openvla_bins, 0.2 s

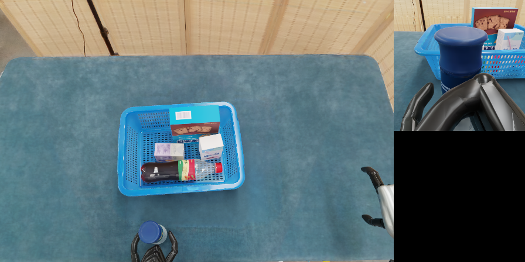R 397 149 636, -42 -3 91, -7 -100 -6, 102, tips -42 69 132, -47 155 128, -45 78 79, -57 79 65, -69 78 49. L -111 265 689, -2 -79 62, 100 -3 1, 72, tips 18 82 129, 33 142 138, 36 77 86, 48 79 70, 62 79 57. Camera 842, 0 -39 -92

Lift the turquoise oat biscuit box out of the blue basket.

109 117 132 125 130 128 255 128 128 128 128 128 128 128 128 128 128 128 128 128 128 128 128 129 113 128 128 128 203 128 128 128 128 128 128 128 128 128 128 128 128 128 128 128
